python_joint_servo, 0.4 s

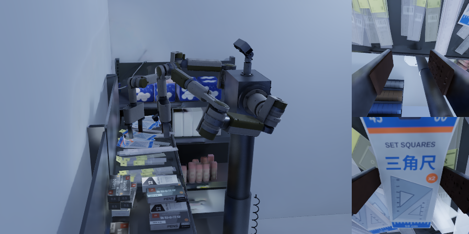R joints 5 94 -47 -83 -93 -93, 595 -81 20, -4 4 -100, -59 -81 -1, 83. L joints -23 58 -93 -115 101 -68, 451 243 153, -7 -3 -100, 8 -100 2, 50. Camera 566 1774 793, -10 -93 -34, -99 11 0
right.servo_j([0.084, 1.633, -0.817, -1.446, -1.616, -1.629])
right.gripper.move(0.083)
left.servo_j([-0.401, 1.010, -1.618, -2.001, 1.771, -1.190])
left.gripper.move(0.050)

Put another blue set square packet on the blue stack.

right.servo_j([0.083, 1.642, -0.807, -1.452, -1.623, -1.638])
right.gripper.move(0.076)
left.servo_j([-0.397, 1.012, -1.621, -2.000, 1.766, -1.188])
left.gripper.move(0.049)
